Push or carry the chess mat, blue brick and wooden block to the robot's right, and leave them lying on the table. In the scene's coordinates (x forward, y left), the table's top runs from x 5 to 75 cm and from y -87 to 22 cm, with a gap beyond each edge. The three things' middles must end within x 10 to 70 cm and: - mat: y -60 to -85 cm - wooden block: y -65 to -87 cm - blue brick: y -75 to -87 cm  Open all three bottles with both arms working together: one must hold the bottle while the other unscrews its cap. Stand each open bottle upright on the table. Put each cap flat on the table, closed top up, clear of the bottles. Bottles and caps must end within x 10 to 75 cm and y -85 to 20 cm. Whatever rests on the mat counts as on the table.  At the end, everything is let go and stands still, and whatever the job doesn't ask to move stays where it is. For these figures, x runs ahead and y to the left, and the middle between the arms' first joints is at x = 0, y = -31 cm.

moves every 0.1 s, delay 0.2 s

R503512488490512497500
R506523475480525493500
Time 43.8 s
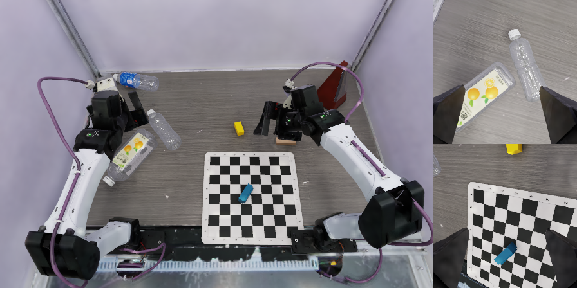C559 R530688373456574552589545510089 L421672381483553583596489527089

R497534458472530490469
R487540445467530488469
R480543440465529487477
R479543440465530486500
R480540444468528485500
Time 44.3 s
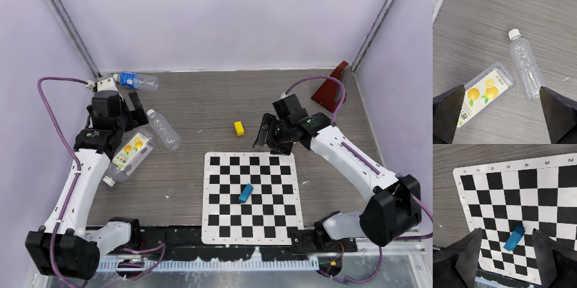C559 R524699358474590535591534478058 L421672381483553583596489527089

R479535449471526485500
R482526462478520487500
R486519472484515488500
R492508484491511493500
R496499492495507497500
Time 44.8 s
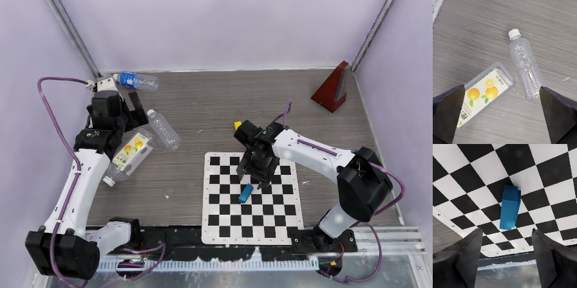C559 R516714340496600506588506453058 L421672381483553583596489527089

R498494496497505499500
R499493498498503499500
R499493498498502500500
R499494498
R500495498
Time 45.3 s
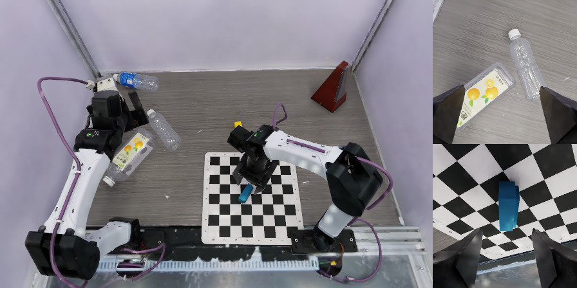C559 R515716338500600501585501447058 L421672381483553583596489527089

R500497498
R500499498
R500500499
hold
hold
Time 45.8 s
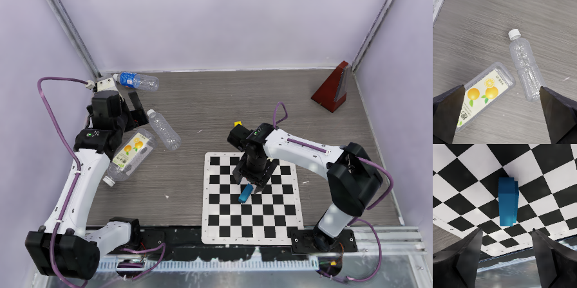C559 R515715337500600500584500446058 L421672381483553583596489527089

hold
R495507504502500502500
R489513507504501504500
R490524504503501503500
R494534498
R500538493500499499500
R503536492499499498500
R502527495
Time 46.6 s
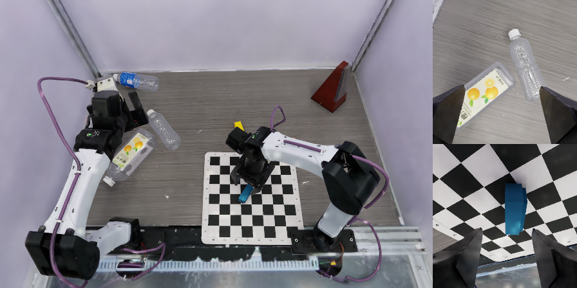C559 R513720337499600501584501445058 L421672381483553583596489527089

R502520496500500500500
R502513497
R501509498
R501508498
R502507497
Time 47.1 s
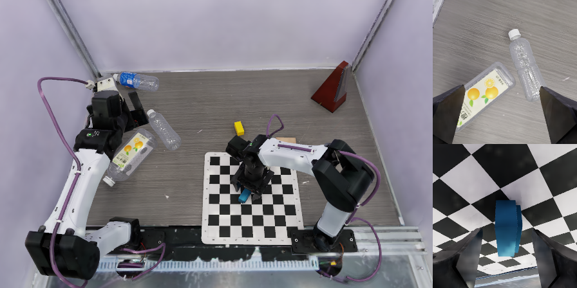C559 R514727336500600500584499446058 L421672381483553583596489527089

R503507496
R503506497
R501504498500500499460
R500501500500500500460
R499500500500500500460
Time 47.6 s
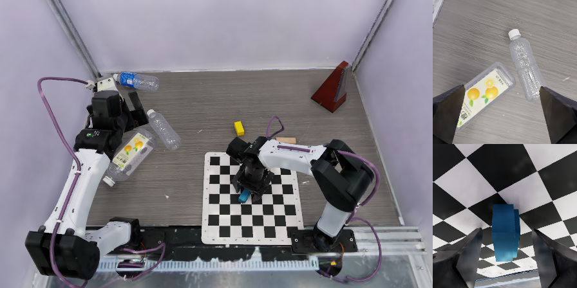C559 R514729335501600499584499446047 L421672381483553583596489527089

R500499500500500500477
R500500500500500500477
R500500500500500500477
R507487495497498497490
R514474489495496494490
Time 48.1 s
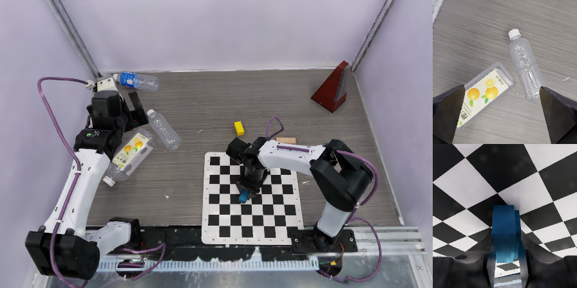C559 R514729335501600499584499446023 L421672381483553583596489527089

R517459494497491497490
R517447503501487501490
R531451510503483505490
R548460514503481505490
R569476514501481502490
R581489510499479499490
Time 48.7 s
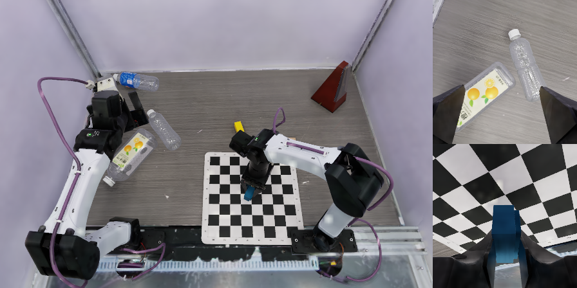C559 R521717337500600500589500455023 L421672381483553583596489527089

R586496505498478498490
R585497506499477499490
R583496508500476500490
R582496509501476500490
R582496509501476500490
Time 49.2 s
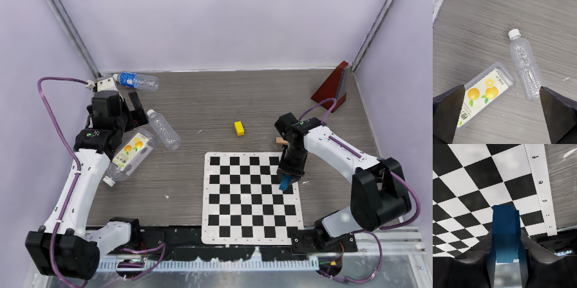C559 R552715343500600499594500466023 L421672381483553583596489527089

R581497508501477500490
R581497509500477500490
R580497512500478500490
R580495516501478500490
R581493517502479500490
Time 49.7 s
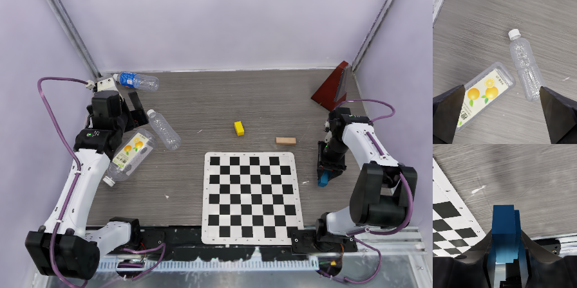C559 R580715345499600498598500479023 L421672381483553583596489527089

R582493518503480499490
R582494520503482498490
R579498522504485496490
R577502523506488495490
R560514518505491495490
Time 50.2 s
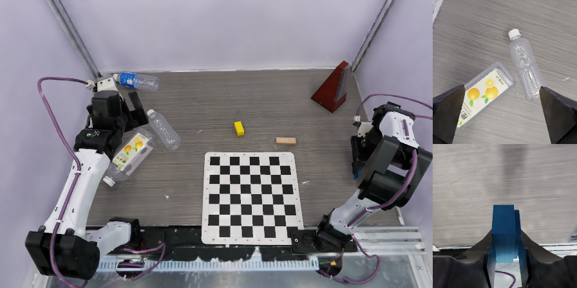C559 R611716351499600498600501492023 L421672381483553583596489527089

R546523514504493496490
R525529506502495498490
R513530501500496499490
R507522497500497499490
R504516495
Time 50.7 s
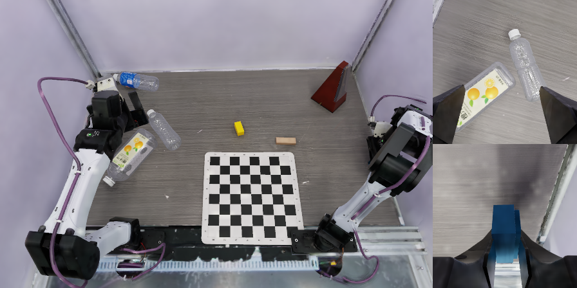C559 R627726355499600500600501499023 L421672381483553583596489527089

R506508497
R507503499
R507501499
R507500498
R507500498
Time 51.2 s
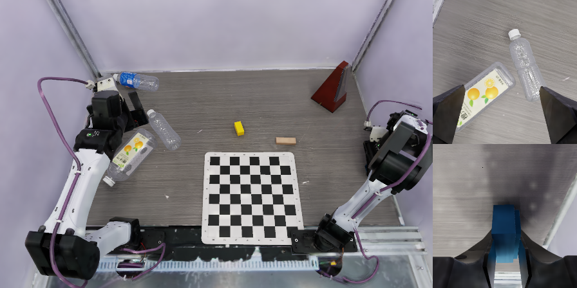C559 R626730354499600499600501500023 L421672381483553583596489527089

R506500498
R505500498
R503500499
hold
hold
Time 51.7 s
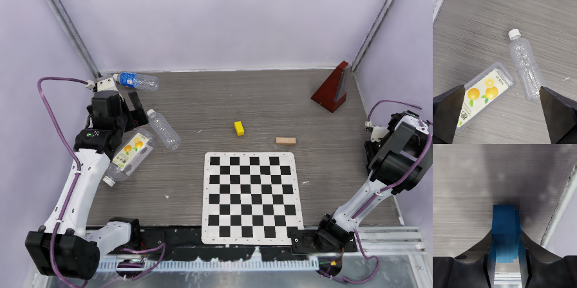C559 R628730354499600500600501501023 L421672381483553583596489527089

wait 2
R500500500500500500519
R500500500500500500519
R500500500500500500518
hold
R499498500
R498498500
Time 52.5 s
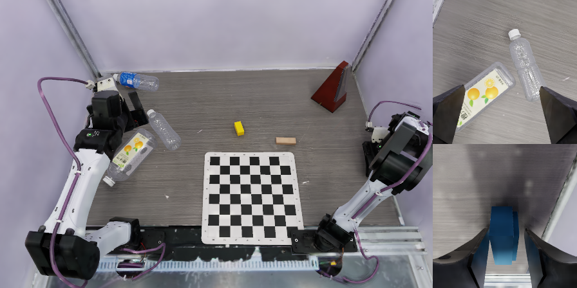C559 R628730354500600500600500501041 L421672381483553583596489527089

R499498500
R494486494496499503500
R490474489494499505500
R489461499497493502500
R489452511501488499500
R473456523504478497516
R458463531505469497516
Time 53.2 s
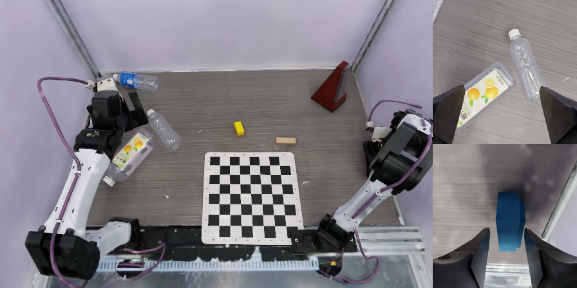C559 R627725352497600496600503503041 L421672381483553583596489527089

R439476533503461499512
R431487531501458500500
R428494528500456501500
R427497525499456501500
R429496525499455501500
